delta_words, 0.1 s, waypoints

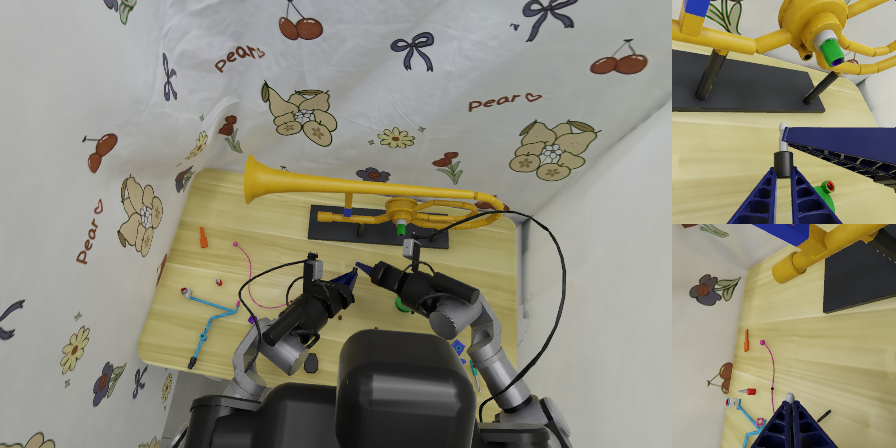R 75 1111 394, -67 45 59, 59 81 5, 5. L 57 1119 371, 59 38 72, 77 -54 -34, 11. Camera 1292, 1 91 41, 100 -1 0

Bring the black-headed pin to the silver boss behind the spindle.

R down 1 tipaway 0 open 13 L right 1 up 1 near 1 tipaway 0 close 11
